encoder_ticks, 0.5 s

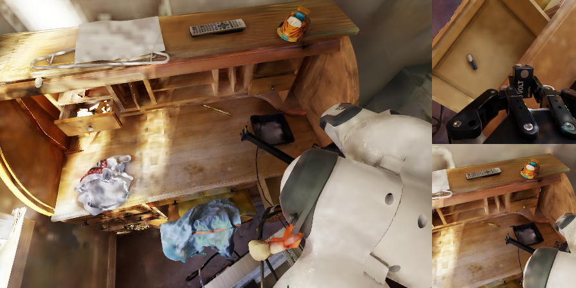R joints -51 27 -19 -113 29 128 -18, 517 250 261, -22 18 -96, -32 92 24, 28. Camera 3 179 1026, 26 42 -87, 85 -53 0
1472,2351,1826,765,2378,3499,1845,28

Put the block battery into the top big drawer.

1402,2413,1864,741,2390,3536,1586,0
